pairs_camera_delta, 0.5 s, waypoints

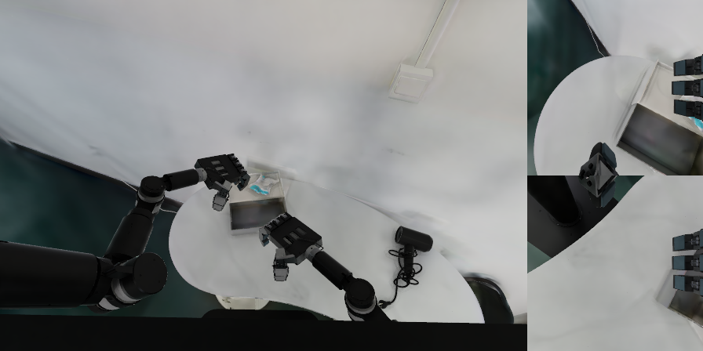R 53 284 818, 9 84 53, -5 54 -84, 114, tips -112 -40 144, -161 -173 131, -137 -196 130, -109 -214 123. L -153 81 928, -42 69 59, 14 -60 79, 114, tips -111 42 144, -161 174 129, -134 195 129, -108 214 121. Base. Camera 956, 2 -64 -77

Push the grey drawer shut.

R: position x=+6 y=+13 z=+20 rotation rx=+0.2 ry=+0.4 rz=+0.6 thumb thumb_x=+0 thumb_y=+0 thumb_z=+0 index index_x=+0 index_y=+0 index_z=+0 middle middle_x=+0 middle_y=+0 middle_z=+0 ring ring_x=+0 ring_y=+0 ring_z=+0 | L: position x=-6 y=+4 z=+27 rotation rx=-0.6 ry=-0.1 rz=+0.1 grip=-1 thumb thumb_x=+0 thumb_y=+0 thumb_z=+0 index index_x=+0 index_y=+0 index_z=+0 middle middle_x=+0 middle_y=+0 middle_z=+0 ring ring_x=+0 ring_y=-1 ring_z=+0 | base forward=+0 left=+0 turn_left=+0.0
